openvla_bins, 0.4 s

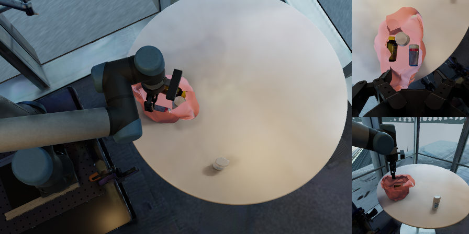R -67 -75 1227, 0 26 97, -27 93 -24, 85. Camera 1395, 0 -25 -97

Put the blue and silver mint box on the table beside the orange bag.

128 128 127 128 128 128 255
